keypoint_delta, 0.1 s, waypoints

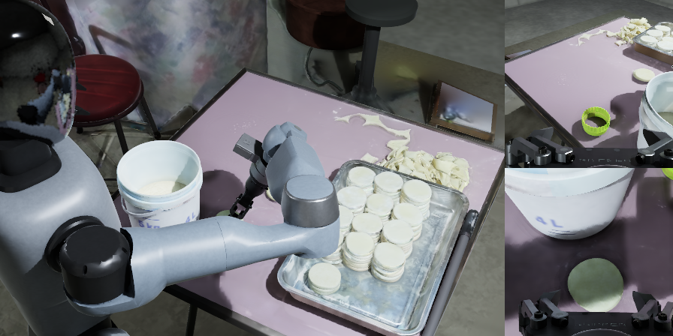R -43 1197 1151, -38 91 17, 40 0 92, 85. L -404 994 1341, 79 57 22, 26 0 -97, 103. Camera 1243, 0 67 74, 100 0 0

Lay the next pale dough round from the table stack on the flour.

R487507510496498492493499503
